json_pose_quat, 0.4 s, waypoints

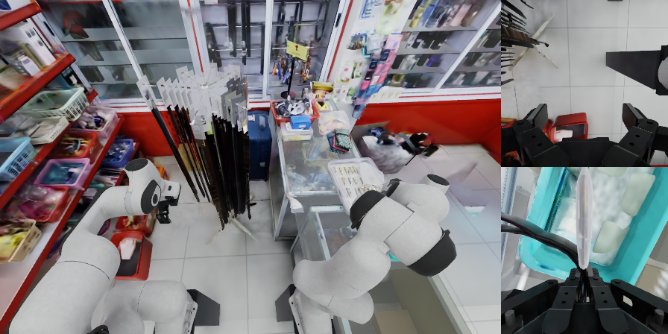R 258 -770 185, -17 -3 -99, -94 -31 17, 5. L 329 305 314, -3 -1 -100, -100 1 3, 85. Camera -82 -41 1125, 62 -2 -78, -5 -100 -1
{"right": {"position": [0.258, -0.770, 0.185], "rotation": [0.062, 0.807, -0.584, -0.057], "gripper": 0.005}, "left": {"position": [0.329, 0.305, 0.314], "rotation": [0.014, 0.704, -0.710, -0.004], "gripper": 0.085}}

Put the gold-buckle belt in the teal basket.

{"right": {"position": [0.211, -0.824, 0.188], "rotation": [0.075, 0.821, -0.563, -0.050], "gripper": 0.000}}
